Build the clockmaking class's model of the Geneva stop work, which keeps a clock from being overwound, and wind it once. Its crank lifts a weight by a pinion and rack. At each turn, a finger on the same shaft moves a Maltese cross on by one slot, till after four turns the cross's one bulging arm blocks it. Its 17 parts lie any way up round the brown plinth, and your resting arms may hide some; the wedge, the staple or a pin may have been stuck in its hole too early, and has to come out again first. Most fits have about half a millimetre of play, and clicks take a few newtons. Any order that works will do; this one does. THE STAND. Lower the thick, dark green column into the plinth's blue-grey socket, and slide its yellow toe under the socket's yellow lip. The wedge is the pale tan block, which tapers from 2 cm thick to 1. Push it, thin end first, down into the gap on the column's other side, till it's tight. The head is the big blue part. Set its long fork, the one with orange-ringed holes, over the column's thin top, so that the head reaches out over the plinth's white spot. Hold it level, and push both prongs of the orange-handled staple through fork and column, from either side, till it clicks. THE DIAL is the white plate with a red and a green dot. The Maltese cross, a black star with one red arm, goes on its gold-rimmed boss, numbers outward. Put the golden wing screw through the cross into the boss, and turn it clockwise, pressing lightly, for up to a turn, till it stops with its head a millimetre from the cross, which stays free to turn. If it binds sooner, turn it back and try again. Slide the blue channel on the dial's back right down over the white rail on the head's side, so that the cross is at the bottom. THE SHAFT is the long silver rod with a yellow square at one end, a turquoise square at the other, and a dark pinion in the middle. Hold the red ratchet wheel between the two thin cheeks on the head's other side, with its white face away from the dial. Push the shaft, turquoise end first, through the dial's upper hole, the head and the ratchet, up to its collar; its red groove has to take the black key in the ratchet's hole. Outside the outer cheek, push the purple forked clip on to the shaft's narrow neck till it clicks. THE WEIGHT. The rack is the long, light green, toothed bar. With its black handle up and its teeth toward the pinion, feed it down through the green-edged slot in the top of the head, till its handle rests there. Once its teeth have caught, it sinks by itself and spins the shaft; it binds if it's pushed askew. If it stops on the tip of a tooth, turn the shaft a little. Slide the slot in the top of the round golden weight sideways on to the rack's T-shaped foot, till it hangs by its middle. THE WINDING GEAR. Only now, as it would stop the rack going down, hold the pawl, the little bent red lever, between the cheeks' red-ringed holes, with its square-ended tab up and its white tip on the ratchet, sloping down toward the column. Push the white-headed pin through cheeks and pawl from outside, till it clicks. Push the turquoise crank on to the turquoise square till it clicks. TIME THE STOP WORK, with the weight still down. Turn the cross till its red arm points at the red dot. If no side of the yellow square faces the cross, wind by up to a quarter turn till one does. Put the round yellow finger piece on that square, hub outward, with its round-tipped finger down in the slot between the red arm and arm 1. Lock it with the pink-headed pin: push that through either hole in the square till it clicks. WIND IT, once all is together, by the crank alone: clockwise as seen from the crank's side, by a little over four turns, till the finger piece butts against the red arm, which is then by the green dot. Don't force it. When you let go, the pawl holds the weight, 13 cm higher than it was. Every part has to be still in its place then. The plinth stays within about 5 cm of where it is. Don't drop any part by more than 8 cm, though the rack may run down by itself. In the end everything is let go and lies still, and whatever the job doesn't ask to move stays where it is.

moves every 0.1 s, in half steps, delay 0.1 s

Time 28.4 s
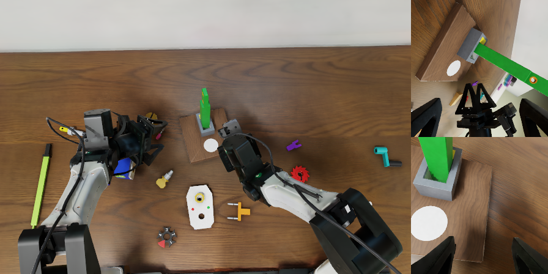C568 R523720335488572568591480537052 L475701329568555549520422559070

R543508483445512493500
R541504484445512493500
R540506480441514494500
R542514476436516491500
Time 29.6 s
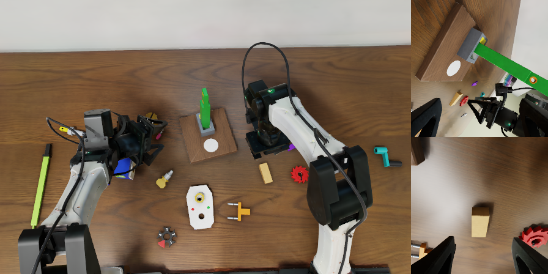C568 R545722323508597479596498529052 L475701329568555549520422559070

R504522489487508497500
R507522489489506496500
R507522489489506496500
R507522489489506496500
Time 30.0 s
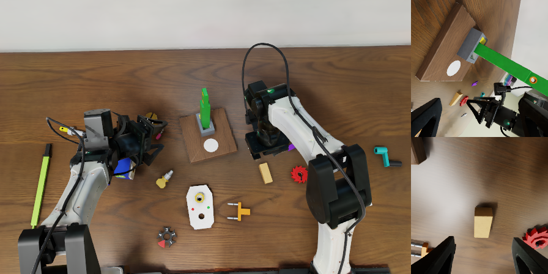C568 R545722323508597478596499528052 L475701329568555549520422559070

R506518492492506496500
R505510496496504498500
R502504499
hold
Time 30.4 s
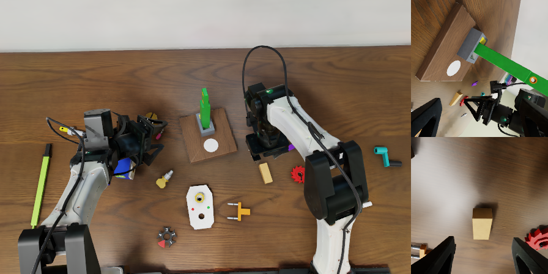C568 R545724322508596474597499526052 L475701329568555549520422559070

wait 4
R500504497
R500510497
R501514494
R502518493
R503522487
R503524485
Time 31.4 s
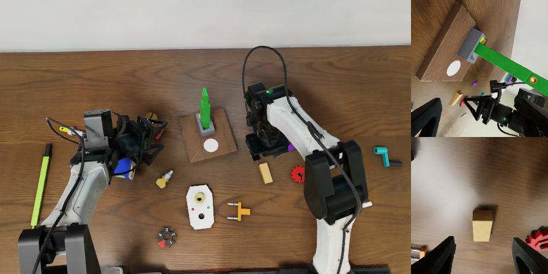C568 R545725322508596474597499526052 L475701329568555549520422559070

R505526483
R503526485
R503524485
R504524486
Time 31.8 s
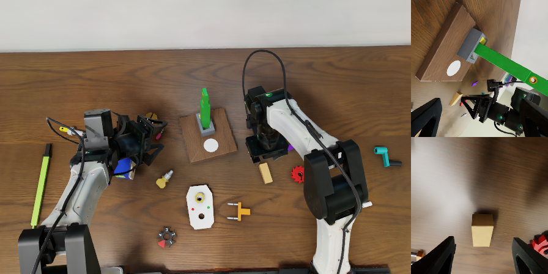C568 R546728321508596474597499526052 L475701329568555549520422559070

R503526485
R503526485
R505526483
R505526483
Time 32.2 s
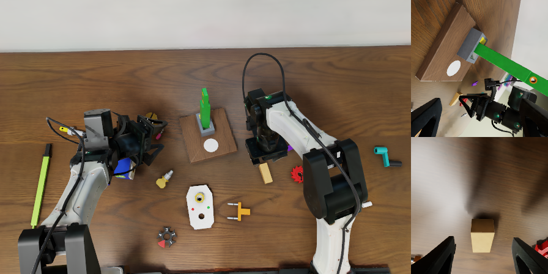C568 R546730321508596474597499526052 L475701329568555549520422559070

R505526483
R505524483
R505524483
R503526485
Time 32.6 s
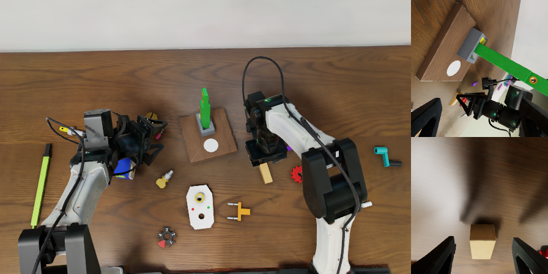C568 R546732320508596474597499526052 L475701329568555549520422559070

R503522485
R503516485
R503512487
R503510487
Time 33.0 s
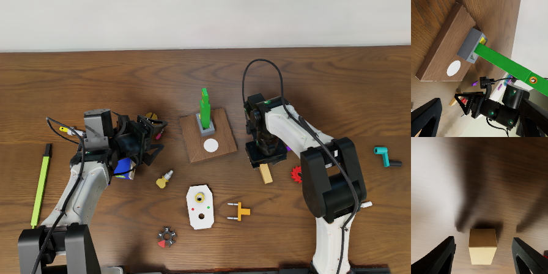C568 R546734320508596474597499526052 L475701329568555549520422559070

R503510487
R503510487
R501506492
R499504496
hold
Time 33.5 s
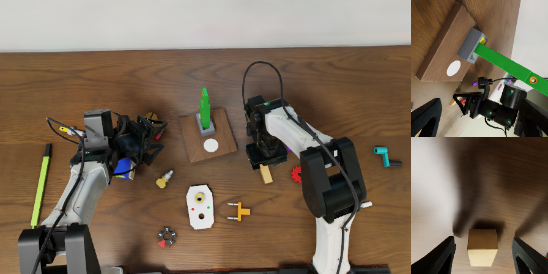C568 R547735319509596473597499526052 L475701329568555549520422559070

hold
hold
hold
hold
R500498500498500501460
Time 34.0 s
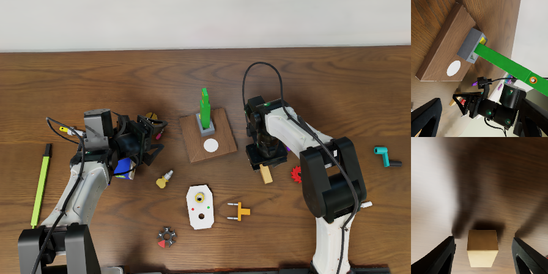C568 R547735318509596473597499526052 L475701329568555549520422559070

R500498500498500501460
R498498501500500500468
R500498503500500500478
R500500503500500500478
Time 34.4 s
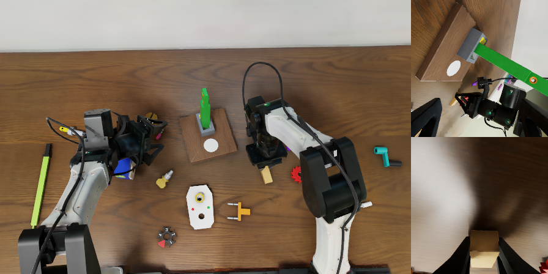C568 R547735318508596473597499525023 L475701329568555549520422559070

R500500503500500500478
hold
hold
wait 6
R500498503
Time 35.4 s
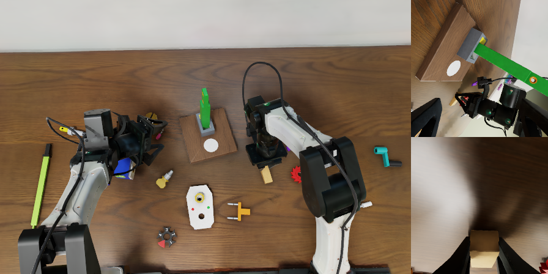C568 R547735318508596473597499525023 L475701329568555549520422559070

R500496503
R500492500
R500486500
R500478500
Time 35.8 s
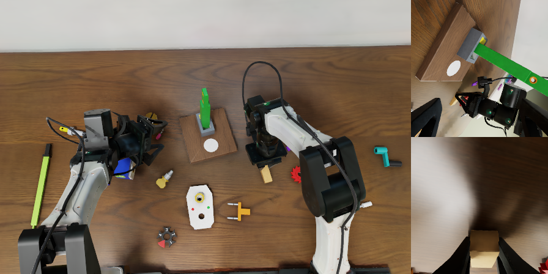C568 R547735318508596472597499525023 L475701329568555549520422559070

R500470500
R500458503
R500446503
R489428506524494504490
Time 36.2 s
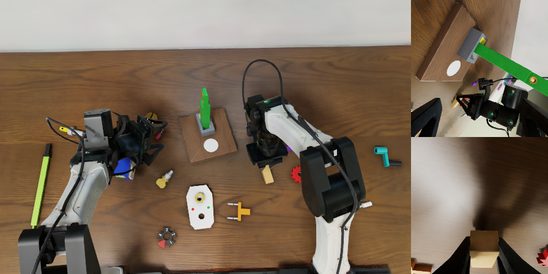C568 R547733318509595470597499525023 L475701329568555549520422559070

R480414504542488504490
R473420502562486506490
R467442498571484504490
R470468498569486503490
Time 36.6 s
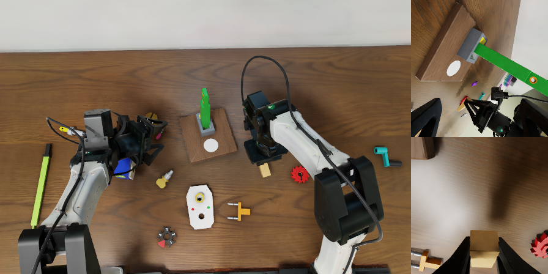C568 R542722321504600495595498530022 L475701329568555549520422559070

R473478502569490503490
R467476514570496507490
R464470522570498510490
R455462534568502514490
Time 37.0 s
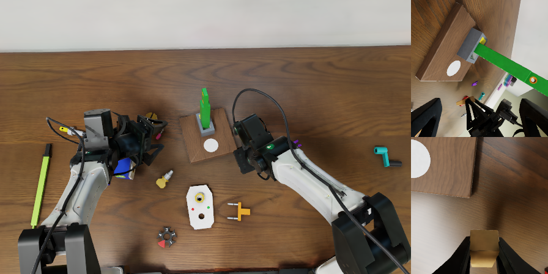C568 R532719325493593537593493536022 L475701329568555549520422559070

R452458539565504516490
R447450543563506521490
R444446546560508523490
R445456543555510523490
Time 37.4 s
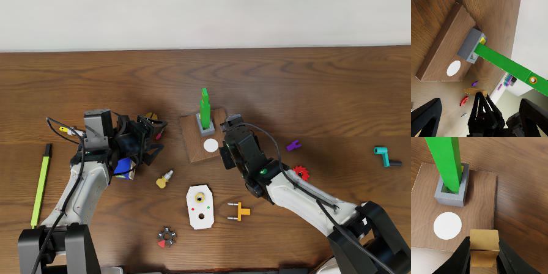C568 R518710335478567571594494535022 L475701329568555549520422559070

R446476539548510520490
R454500530539510520490
R462512526534510519490
R482532512520510509490
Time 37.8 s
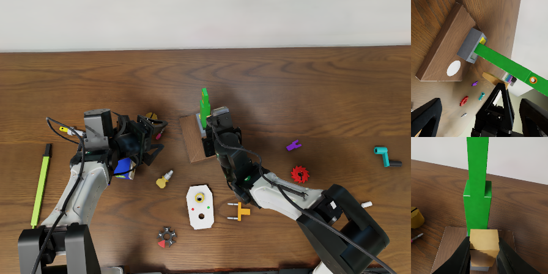C568 R504702344469536588594502533022 L475701329568555549520422559070

R497542505508510501490
R504524499504508499490
R507504496503506500490
R506492495503504500490
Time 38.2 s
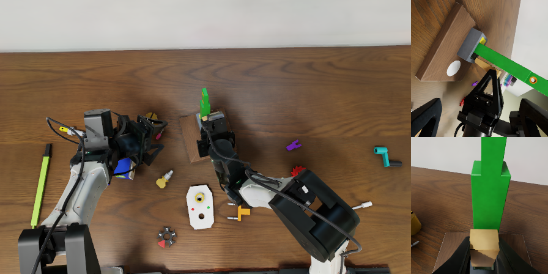C568 R502709346470531590595503531023 L475701329568555549520422559070

R506490495
R506490495
R506490495
R505490493
R503492495
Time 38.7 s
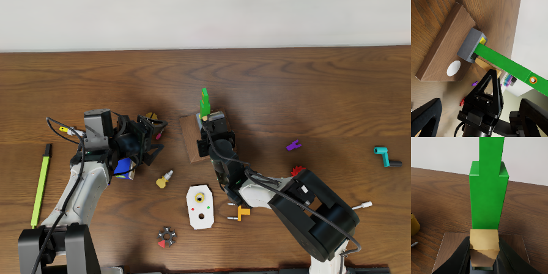C568 R502709346471530591595502530023 L475701329568555549520422559070

R503492495
R503490497
R502490499
R500490500
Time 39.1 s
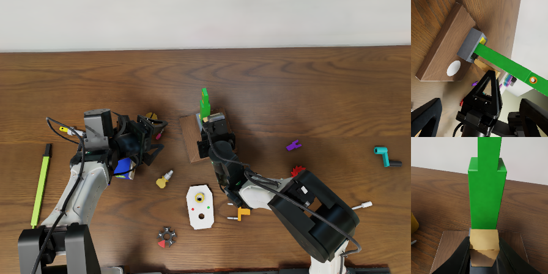C568 R503709346472530591596502529023 L475701329568555549520422559070

R500492500
hold
hold
hold
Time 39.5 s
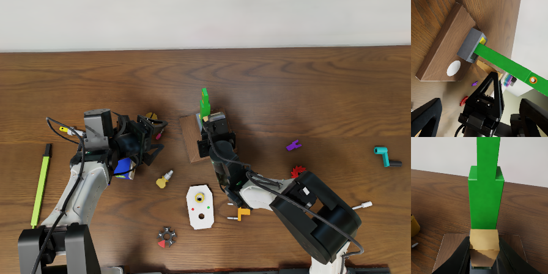C568 R503708346472529591596503529023 L475701329568555550520422559070

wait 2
R498504501
R500506503502500499490
R501508507503502500490
R504512507
R504522507
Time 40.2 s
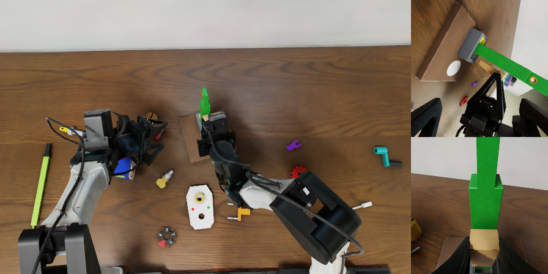C568 R503706346471527592596504529023 L475701329568555550520422559070

R505528509
R505534509496502495490
R505538509496502495490
R504540507496502495490
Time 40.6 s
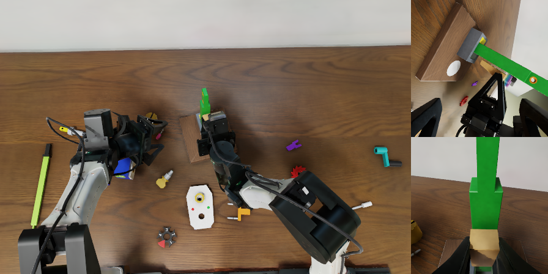C568 R503706346471526592596504529023 L475701329568555550520422559070

R504540507496502495490
R505536506496502495490
R505532506495502494490
R506528508496502495490
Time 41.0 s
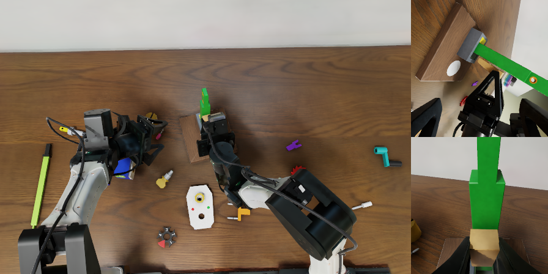C568 R502707346471526592596504529023 L475701329568555550520422559070

R506528508496504495490
R505528506496502495490
R504522505
R501508504
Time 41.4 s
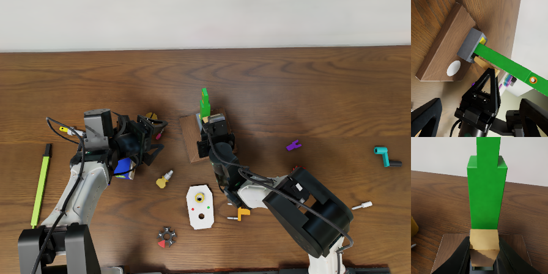C568 R503710346472528592596503529023 L475701329568555550520422559070

R498500504
R498498504
R498496504
R498496504
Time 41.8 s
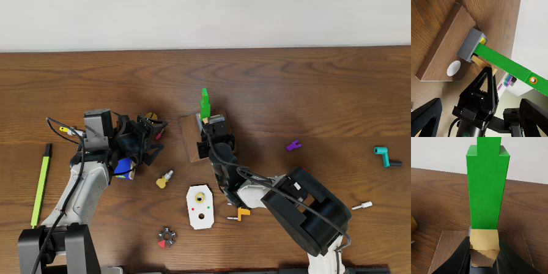C568 R503712346472529592596503529023 L475701329568555550520422559070

R498494504
R498494504
R500496503
hold
hold
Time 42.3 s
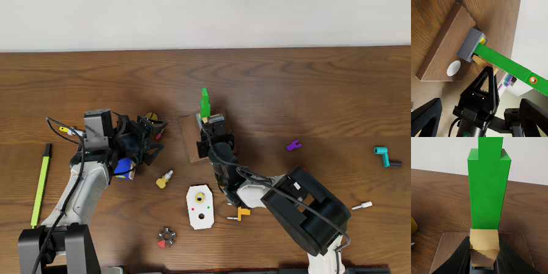C568 R502711347472528592596503529023 L475701329568555550520422559070

hold
R503502503499502498490
R504506505
R504506505
R504508502
R503506500
hold
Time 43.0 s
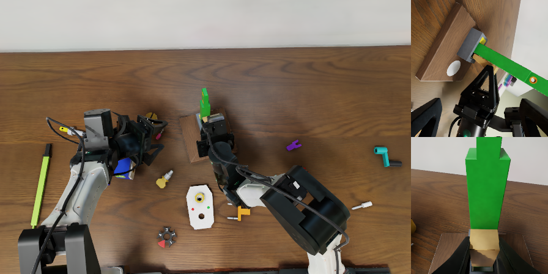C568 R503712347472528592596502528023 L475701329568555550520422559070

R503504500
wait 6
R497502497
R493504495
R493506495
R493506495
R493506495
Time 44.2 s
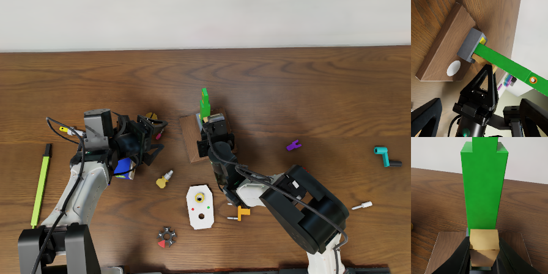C568 R503712347473528592596502527023 L475701329568555550520422559070

R495508494
R496510495
R496512495
R495512494
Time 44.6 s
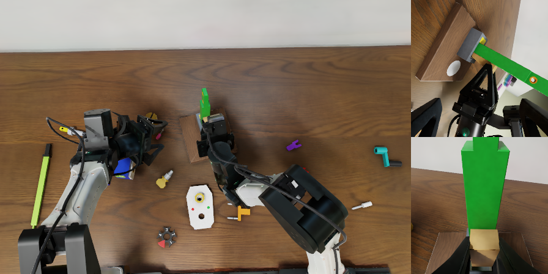C568 R503712348473528592596502527023 L475701329568555550520422559070

R495514494
R495508494
R495502494
R495500494
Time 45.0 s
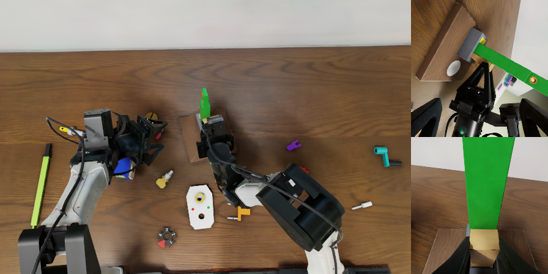C568 R503714347473529592596502527023 L475701329568555550520422559070

R496500495
R496500495
R498500494
hold
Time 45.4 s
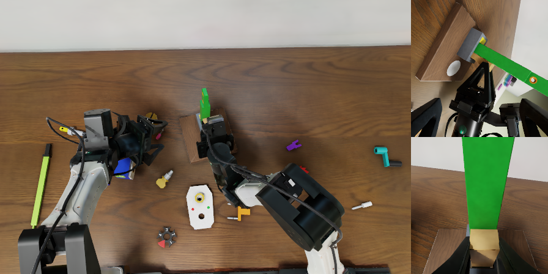C568 R503714348473528592596502527023 L475701329568555550520422559070

hold
R499502496
R500502497
hold
R500502497
R500502497
R500502497
hold
R503508500
R504512502
R504516502
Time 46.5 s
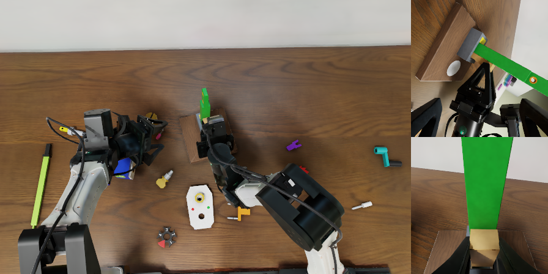C568 R503714347473527592596503527023 L475701329568555550520422559070

R504520502
R503522503
R503522503
R504522505
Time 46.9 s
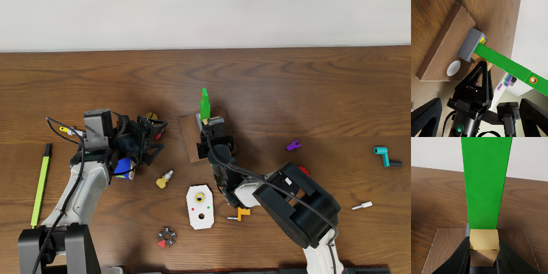C568 R503716347473527592596503527023 L475701329568555550520422559070

R504518505
R504518505
R503518503
R504520502
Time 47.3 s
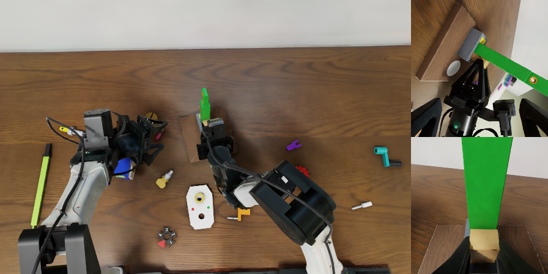C568 R503718347473527592596503527023 L475701329568555550520422559070

R504524502496500495490
R506528501495500494490
R506532501495500494490
R506530501493500495490
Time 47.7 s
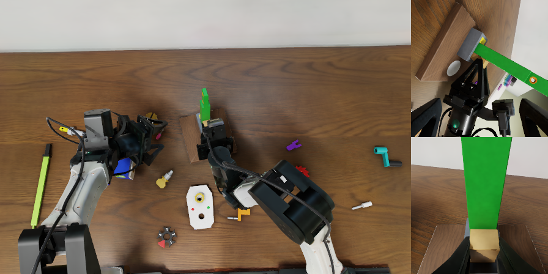C568 R503718347473527593596503527023 L475701329568555550520422559070

R506528501493500495490
R505522503495500497490
R505518503
R504514505
R504508505497500497490
R503508503
R504510505
R504510505
R504510505
R504510505
R504510505
R501508504
R500508503
R498508501
R498508501
R498508501
R498508501
R498506501
R498506501
R498506501
R498506501
R498506501
R498506501
R498508501
R498510501
R500516500
R502520499495500497490
R502524499495500497490
R500528497495498497490
R500528497493498495490
R502532496493498495490
R500526497495498497490
R502522499
R500518500495500497490
R500514500496500498490
R498508501
R498504501500500500490
